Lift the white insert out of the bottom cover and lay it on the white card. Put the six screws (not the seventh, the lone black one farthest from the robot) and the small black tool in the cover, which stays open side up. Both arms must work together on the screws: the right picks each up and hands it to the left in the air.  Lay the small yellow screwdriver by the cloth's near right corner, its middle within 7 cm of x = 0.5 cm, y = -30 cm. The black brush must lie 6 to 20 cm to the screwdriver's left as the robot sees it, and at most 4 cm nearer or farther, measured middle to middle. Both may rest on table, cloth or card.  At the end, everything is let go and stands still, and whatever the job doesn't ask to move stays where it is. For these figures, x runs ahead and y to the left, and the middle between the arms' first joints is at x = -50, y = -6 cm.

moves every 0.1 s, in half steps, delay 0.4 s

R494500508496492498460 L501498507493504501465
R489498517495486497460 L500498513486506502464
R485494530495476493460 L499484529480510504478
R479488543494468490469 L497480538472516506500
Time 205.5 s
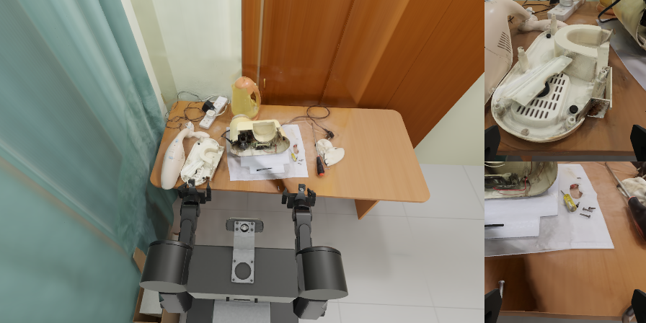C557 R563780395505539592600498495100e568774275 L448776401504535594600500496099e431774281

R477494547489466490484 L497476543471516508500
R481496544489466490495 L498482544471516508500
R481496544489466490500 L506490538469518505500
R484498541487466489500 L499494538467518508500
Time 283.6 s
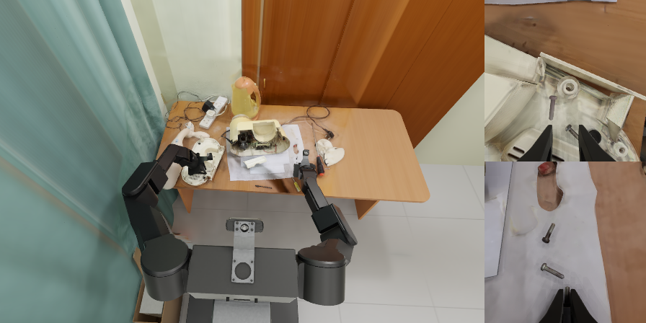C557 R576794435504570571600500494006e598749328 L454788423545589506514500401018e403713361

R453408506522474511500 L503420513508500488524
R441428502524468514500 L517432506507502481528
R443450494522468513500 L524450501505502476519
R450454493522468513500 L523462503505502476500
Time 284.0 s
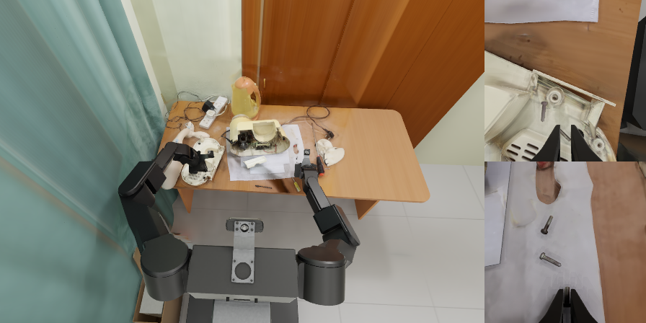C557 R575791432502573568600500496006e600748327 L456780421546589504513497401006e401711360

R451450496523468516500 L522476500503502475500
R454448498524470514500 L524488496503502475500
R454452498522470513500 L525496494500502478500
R455456496520468514500 L531492495501502476500
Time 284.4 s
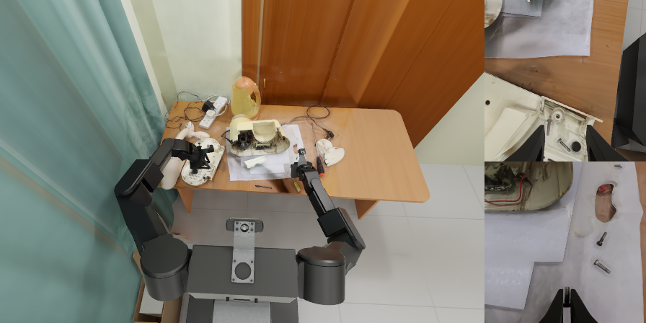C557 R564784430480565573598509519006e604747324 L461770422557582505511499401031e399709359

R455460496520468514500 L537490502503502475500e513528497
R460464500519470512500 L534492499502502474500
R459460502521470512500 L533494501499500475500
R456450507522470513500 L531492500501502476500
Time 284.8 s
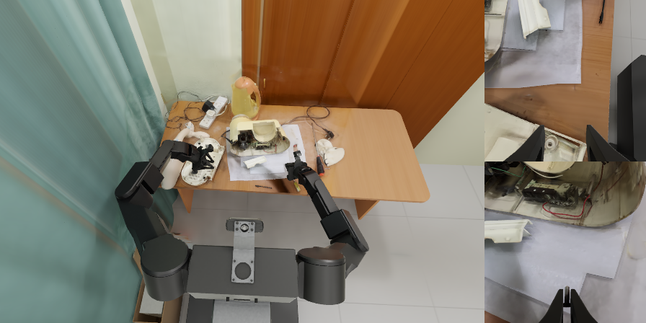C557 R552779427455553572589515544006e606746322 L467768420570571504508498400031e399712358

R456450507521470512500 L533490501503502477500
R452454507521468512500 L533492501501502476500
R447452507522468515500e477490542 L532494498501502476500
R441454507522468515500e470490548 L531492500500500473500
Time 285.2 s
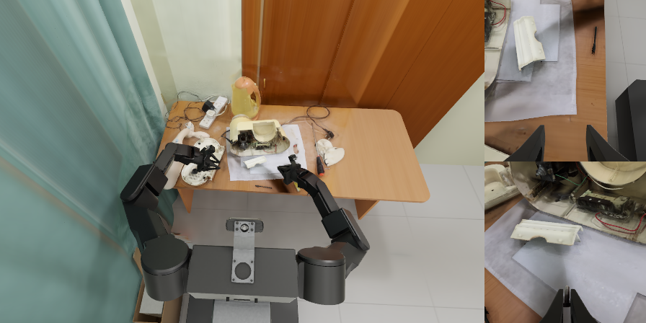C557 R543778422435541564574518565006e606745323 L474767419582558503505498400031e402717358

R441452507520470519500 L530494499501502476500
R448452510520470514500 L531494500501502476500
R445452508520468514500 L533490501501500476500
R440454504519468516500 L534492499501500476500
